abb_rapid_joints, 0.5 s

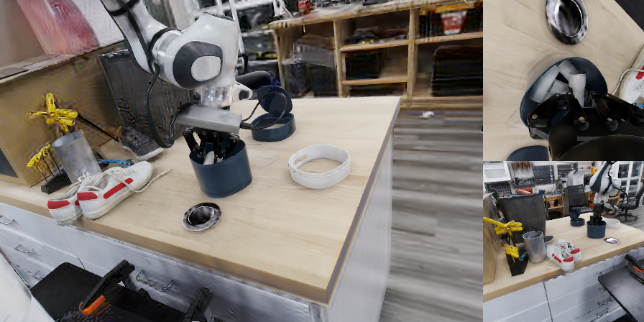R joints -16 24 18 -127 17 144 -35, 520 76 61, -10 30 -95, -33 89 32, 27. Camera -24 -415 431, 72 52 -47, 48 -85 -21
MoveAbsJ [-15.9,24.1,18.2,-127.4,17.2,143.5,-34.5], vmax, fine, tool0;
g_MoveTo 27.0;

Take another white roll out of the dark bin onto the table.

MoveAbsJ [-16.6,12.4,18.4,-128.1,16.0,133.7,-30.8], vmax, fine, tool0;
g_MoveTo 0.2;
